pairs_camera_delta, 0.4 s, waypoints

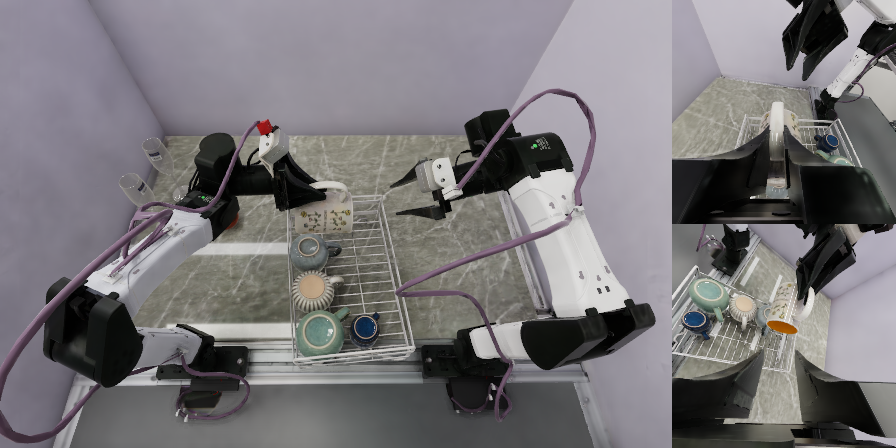R 117 -47 618, -92 23 31, -24 -97 0, 46. L -32 -68 650, 100 -5 6, 8 79 -61, 17. Camera 854, 1 -51 -86

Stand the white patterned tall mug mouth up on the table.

R: position x=-2 y=+6 z=+4 rotation rx=-2.3 ry=-0.4 rz=-0.4 grip=+1 | L: position x=-3 y=-8 z=-25 rotation rx=+7.4 ry=+2.9 rz=-0.9 grip=-17
